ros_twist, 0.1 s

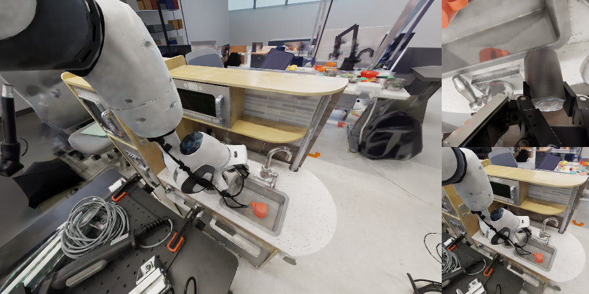R 650 -139 70, 54 -19 -82, 33 94 0, 38. Camera 291 -296 574, 58 44 -68, 55 -83 -7

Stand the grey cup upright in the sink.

twist: {linear: {x: -0.004, y: 0.002, z: 0.004}, angular: {x: 0.00, y: 0.00, z: 0.00}}
gripper: {position: 0.000}
